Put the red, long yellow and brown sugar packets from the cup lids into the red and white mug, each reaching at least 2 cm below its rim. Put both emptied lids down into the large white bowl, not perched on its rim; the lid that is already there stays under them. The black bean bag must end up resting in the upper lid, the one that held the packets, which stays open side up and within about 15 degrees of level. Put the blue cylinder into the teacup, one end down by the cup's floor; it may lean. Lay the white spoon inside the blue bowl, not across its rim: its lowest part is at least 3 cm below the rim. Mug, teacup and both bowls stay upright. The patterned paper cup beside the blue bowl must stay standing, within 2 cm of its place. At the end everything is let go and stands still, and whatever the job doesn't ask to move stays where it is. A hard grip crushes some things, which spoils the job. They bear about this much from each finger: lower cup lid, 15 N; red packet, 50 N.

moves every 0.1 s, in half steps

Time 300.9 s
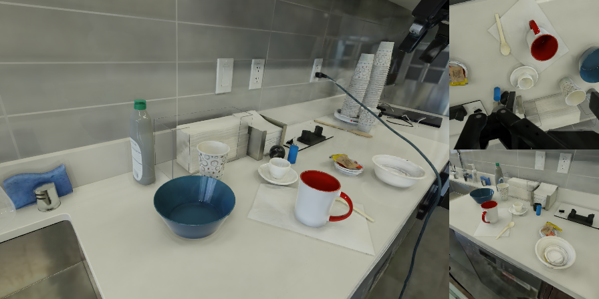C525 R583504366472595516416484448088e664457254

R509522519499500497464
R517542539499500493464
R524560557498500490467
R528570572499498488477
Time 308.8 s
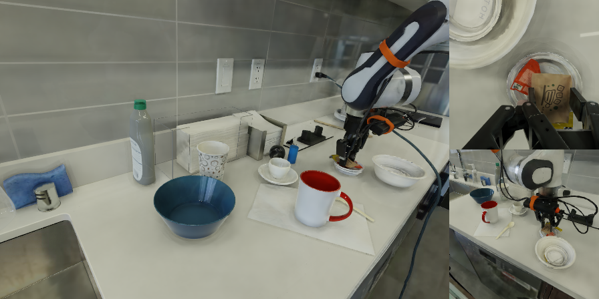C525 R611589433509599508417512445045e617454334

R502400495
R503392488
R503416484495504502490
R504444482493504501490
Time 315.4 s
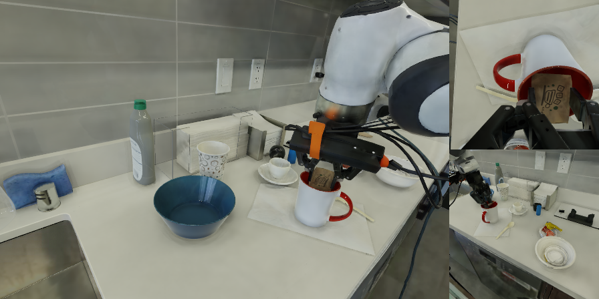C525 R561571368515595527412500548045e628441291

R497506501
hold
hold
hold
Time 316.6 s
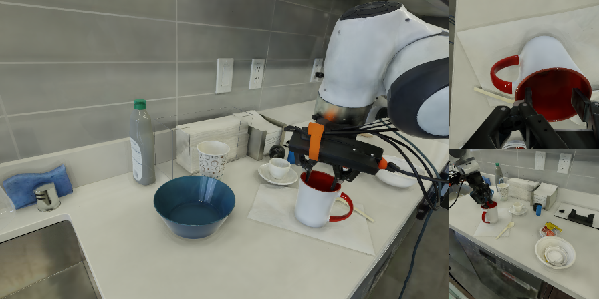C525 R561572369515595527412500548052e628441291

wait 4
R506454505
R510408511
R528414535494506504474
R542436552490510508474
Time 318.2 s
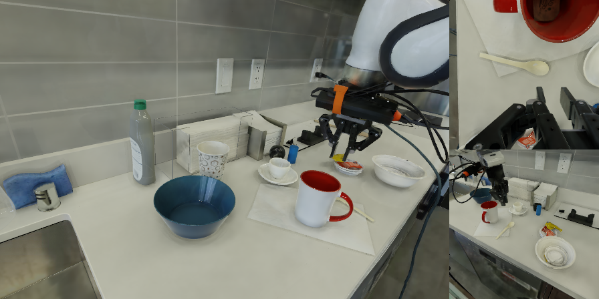C525 R578564388508599515420497560026e633441294

R533524581484510515500
R526520569488508512500
R528522572488508512500
R529524575487508514500
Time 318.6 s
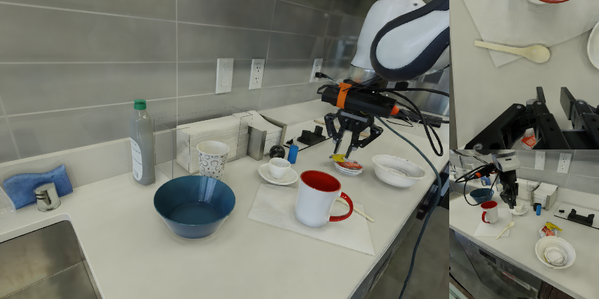C525 R584566397503600509424497564026e631441300

R536526585484508515500
R528522572488506512500
R532524574486506511500
R532524574486508511500
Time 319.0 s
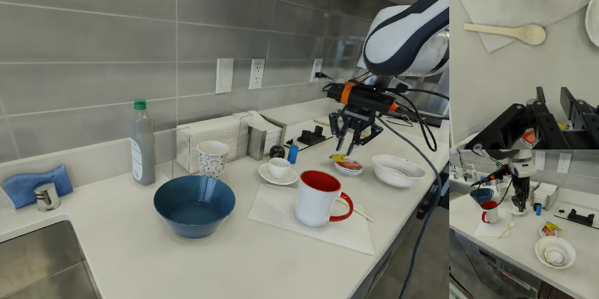C525 R590568406498600505427495568026e628442307

R539524579483510512500
R532520565484506510500
R533522568484506510500
R534522570483508512500
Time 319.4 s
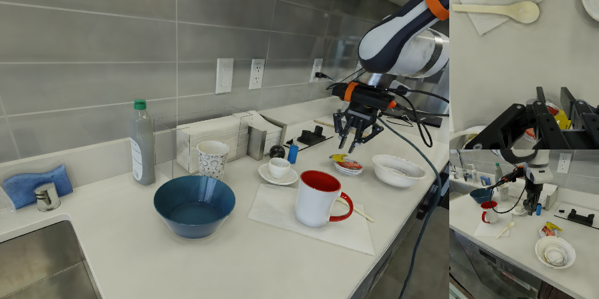C525 R597571417492600500431495573026e626445317

R539524577481508513500
R530520564484506510500
R532522570483506512500
R530522573483508512500
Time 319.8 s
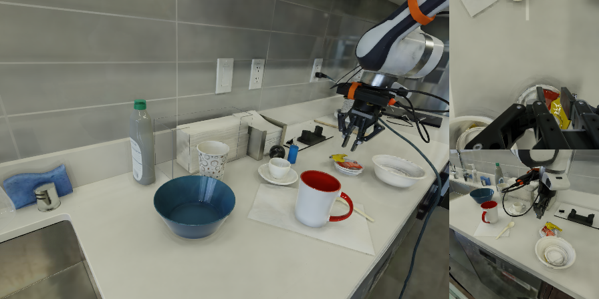C525 R604573426487599494436496577026e624449326

R535522582482508516500
R528520568485506513500
R531524571485506513500
R530524573484506515500
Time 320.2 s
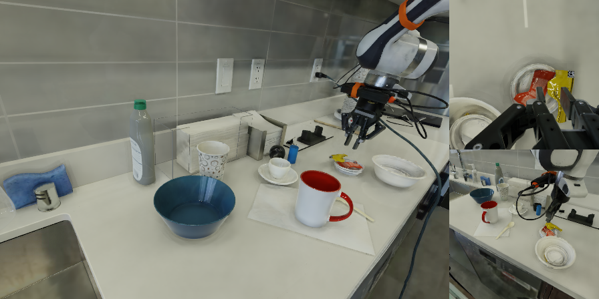C525 R610575434483598490440498580026e624453334

R530524578484508515500
R527522572487506514500
R521530560488504512500
R509534548491502511500
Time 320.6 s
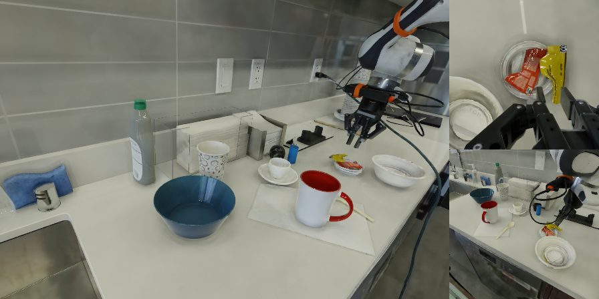C525 R617578443477596485445499583026e625461345

R502534538491500509500
R498530532492500507500
R495526526494498508500
R494520523494498508500
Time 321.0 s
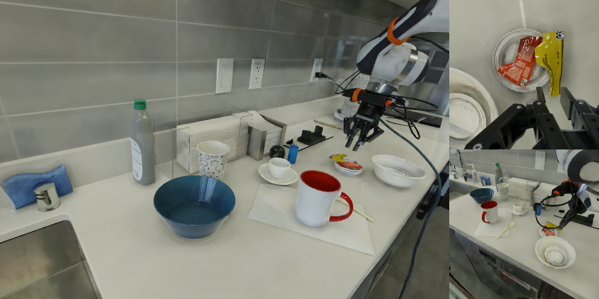C525 R619583447476596484446501584026e625466350

R493518519496498509500
R493516519496498509500
R494516517496498509500
R493514515496498509500
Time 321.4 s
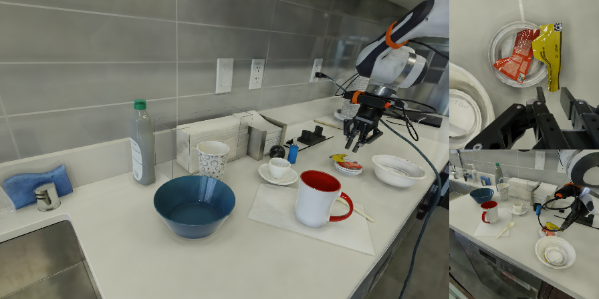C525 R620585449475595483446501584026e626468352

R490510513497498507500
R487506509497498507500
R484504506497498507500
R482502505497498507500
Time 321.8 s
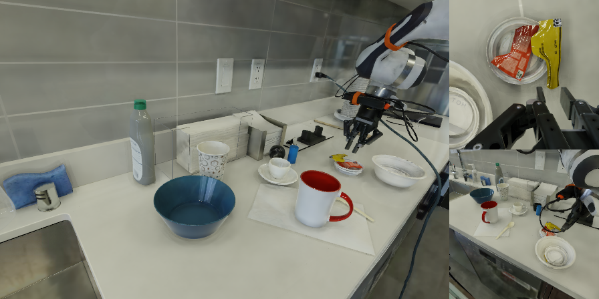C525 R620586449474595483447501584026e626469353

R483502503497498507500
R487502505498498505500
R494502504
R497502503
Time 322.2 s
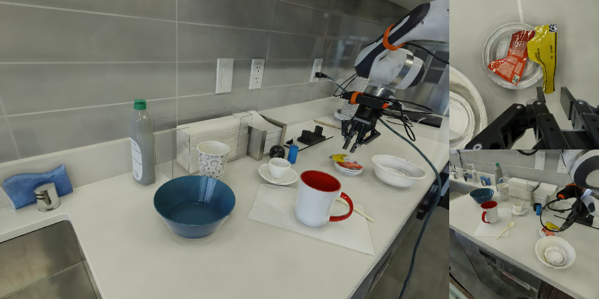C525 R618586450472594481446500584026e626470354

hold
hold
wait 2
R501510498
R503518499
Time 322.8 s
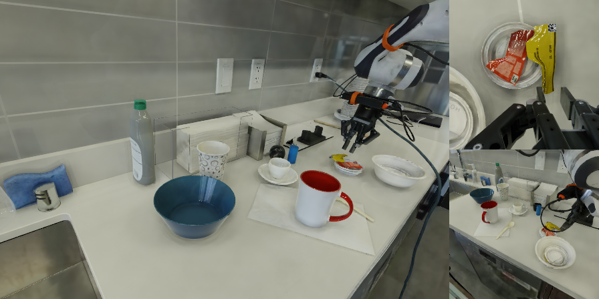C525 R618586450472594481446500584026e626471355

R503522499
R502524501
R501524503
R500522504
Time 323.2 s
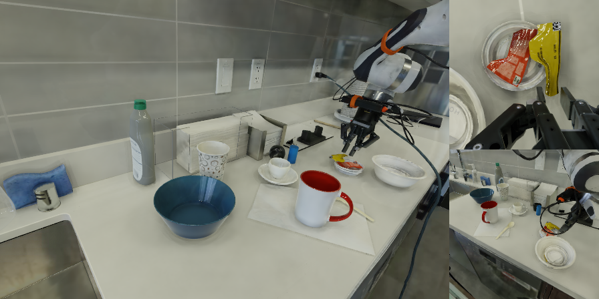C525 R618589449471594480446501584026e626472356

R501522507
R502520510
R504518511
R503516512
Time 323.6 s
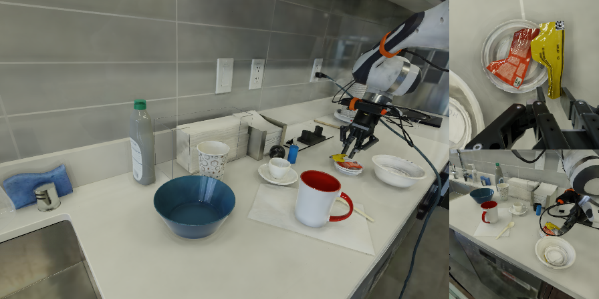C525 R618591448471593479445502584026e626473356

R503512512505502498500
R503510512505502498500
R503508512505502498500
R503508512505502498500
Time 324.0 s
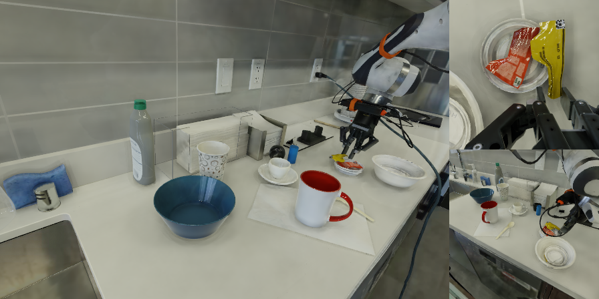C525 R618591448471593479445502584026e626473357

R503508512505502498500
R502506510
R502506505
R499502502
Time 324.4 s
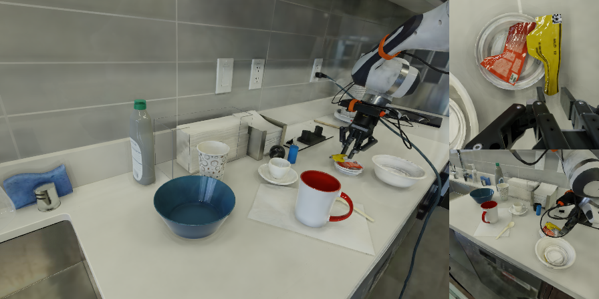C525 R618592450471594481446501584026e626474357

hold
hold
hold
hold
R501500498500500500474
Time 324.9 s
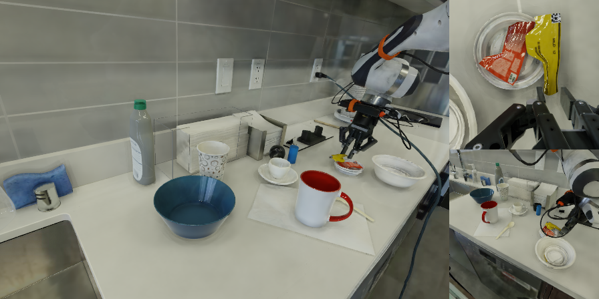C525 R618593450471594481446500584024e626474357

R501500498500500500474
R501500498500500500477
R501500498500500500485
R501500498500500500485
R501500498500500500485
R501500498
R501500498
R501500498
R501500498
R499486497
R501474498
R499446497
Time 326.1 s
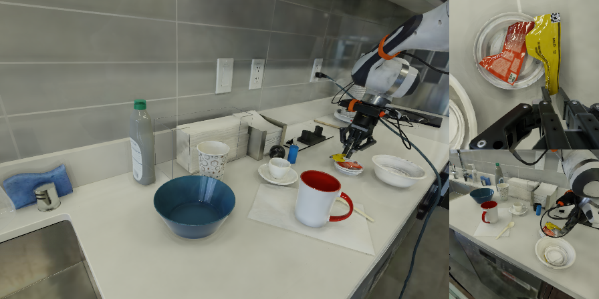C525 R618592451471594481446500584015e626473357

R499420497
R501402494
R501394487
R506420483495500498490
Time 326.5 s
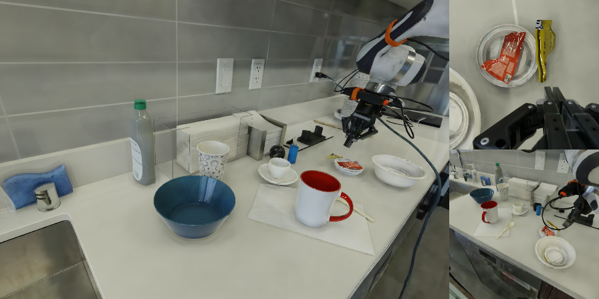C525 R617581452469594484446496584003e626470354

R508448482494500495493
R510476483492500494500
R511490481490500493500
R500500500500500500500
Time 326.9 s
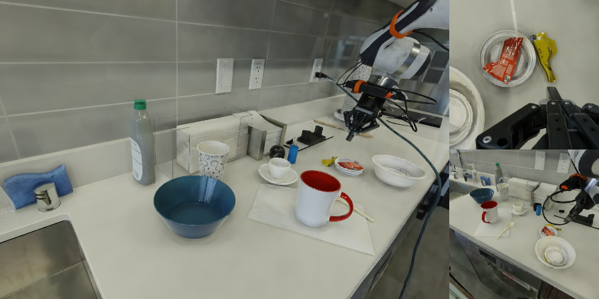C525 R617577452469594485446496584000e627468352

R500500500
hold
hold
R492506503507490490532
R482512505515478481532
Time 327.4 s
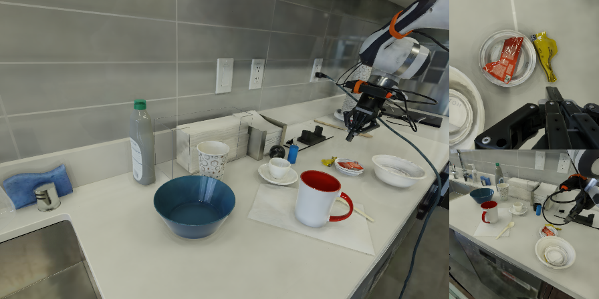C525 R617577453470594485445496583007e626467352

R473520505520468472529
R469520501524464467520
R470518497525462465511
R480514495525460465500
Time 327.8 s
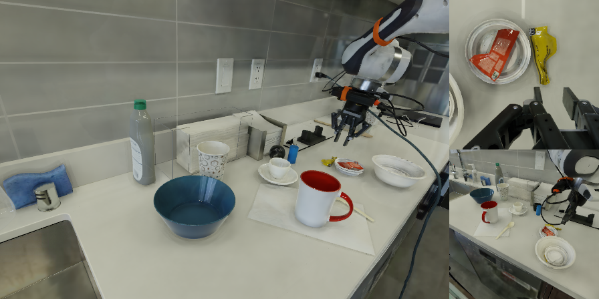C525 R611582454487599492432497573032e621467350

R493516492519468473500
R500516491513478482500
R508516493508486488500
R512514497507490490500
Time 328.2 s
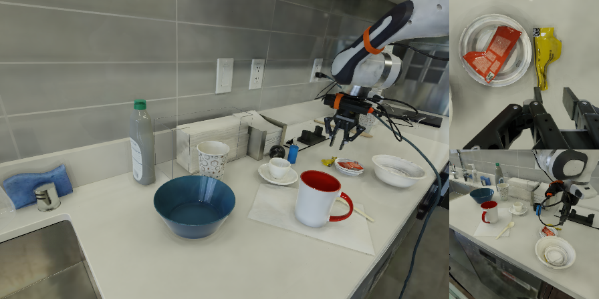C525 R609585454496600497425499566032e617466348

R512512499506492492500
R506512501506492492500
R504514502505492494500
R503514503505490494500
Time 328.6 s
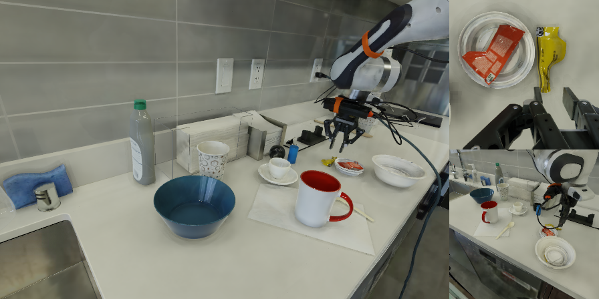C525 R609588453497600499424499564032e616466348

R505510504503492493500
R506508505503494493500
R507504508502494495500
R507504508502496495500
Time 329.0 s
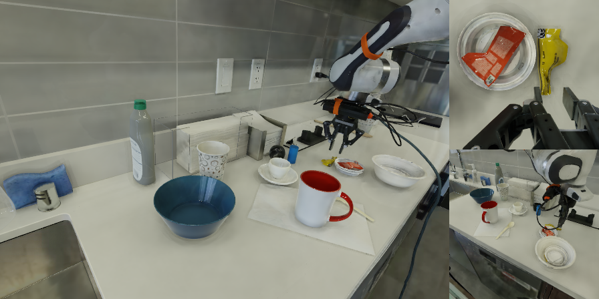C525 R609588453498600499423499564032e616466348

R507502508502496495500
R507504508502496495500
R506504507502496495500
R504504506
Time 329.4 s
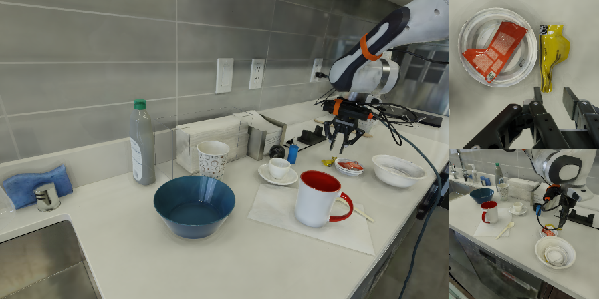C525 R610589453500600500422500562032e616466348

R500502504
hold
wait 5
R499510502
R500520500499502502500
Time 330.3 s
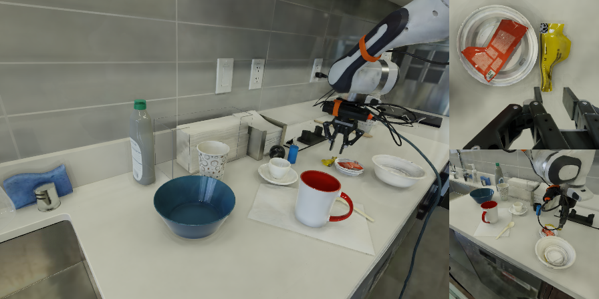C525 R610589453501600500422501562032e615466348

R500528500
R500524500
R497524501
R497520503
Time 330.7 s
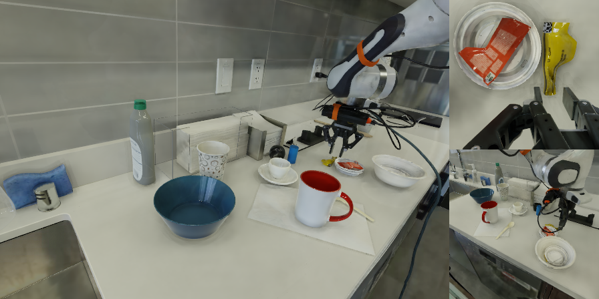C525 R610592453502600500422502562032e615468349

R495520502
R495520502
R493520501
R493516501
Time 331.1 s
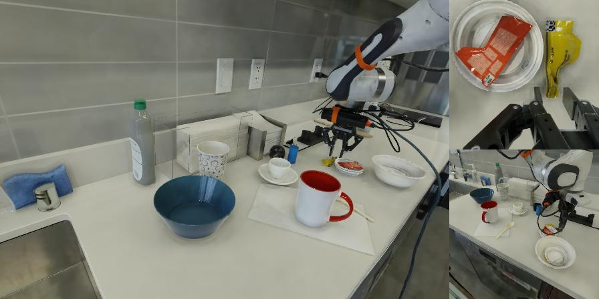C525 R611595453503600500422502562032e614469350

R492514503502502505500
R490510502502504505500
R491506500499504506500
R490506498499504506500
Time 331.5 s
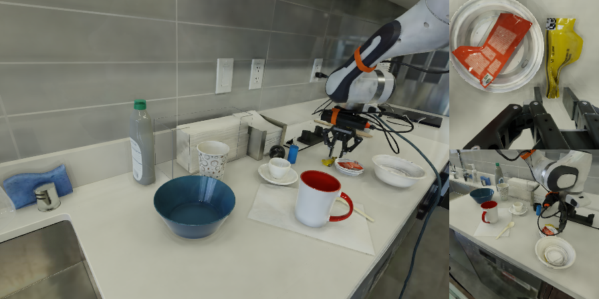C525 R611596454503600501421502562032e614469351

R490504498499504506500
R490504498499504506500
R490504498
R492504498
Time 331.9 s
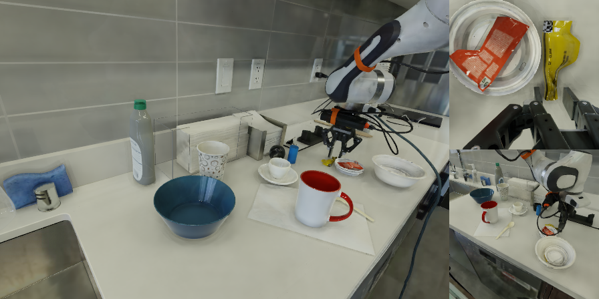C525 R610596454501600500422501563032e614469351

R496502500
hold
hold
hold
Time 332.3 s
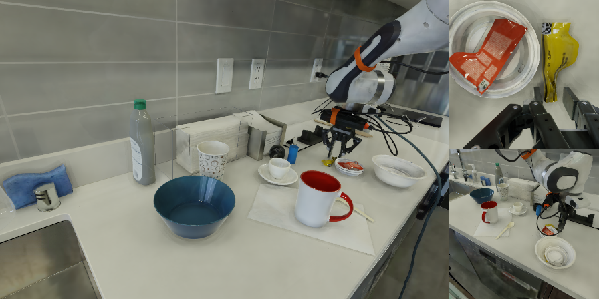C525 R610596453500600500423500564032e614469351

hold
R500498500500498500468
R500498500500498500468
R500498500500500500471
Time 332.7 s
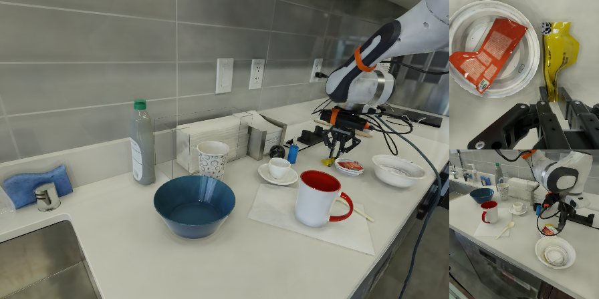C525 R610596453500600500422500563017e614469351

R500498500500500500481
R500498500500500500484
R500498500500500500484
R500498500500500500484
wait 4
R501488498
R501476498
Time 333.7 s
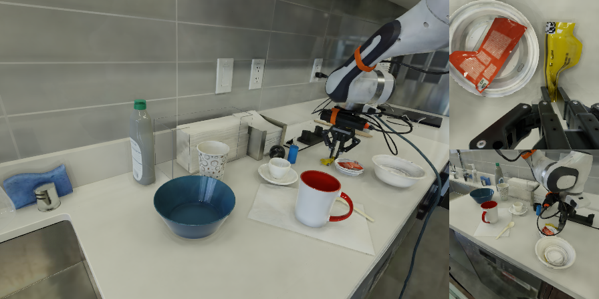C525 R610596454500600500422500563015e615469351

R501448498
R502424496
R502406490
R507398484
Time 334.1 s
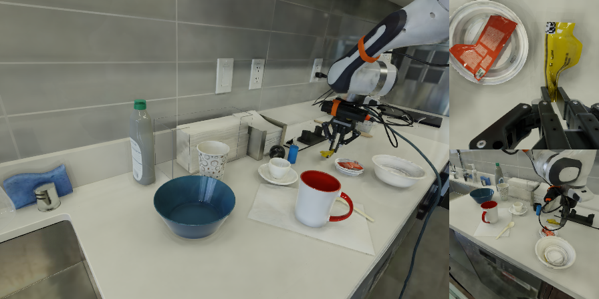C525 R608588456498600503422497563015e615467349

R509424480495500496490
R512454479494500495490
R513480477494500493490
R513496477493500492490
